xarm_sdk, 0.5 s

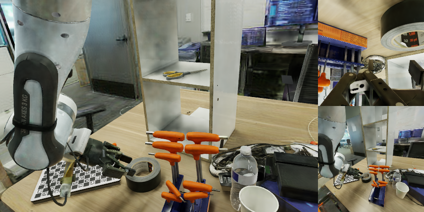R 485 60 115, 59 -49 -64, 64 77 0, 60. Camera 127 -336 553, 73 54 -41, 56 -83 -9
arm.set_servo_cartesian([484.6, 60.2, 115.3, 179.6, 49.9, 140.1])
arm.set_gripper_position(576)

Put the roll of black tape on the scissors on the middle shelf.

arm.set_servo_cartesian([512.5, 43.3, 66.3, 180.3, 50.0, 140.5])
arm.set_gripper_position(581)
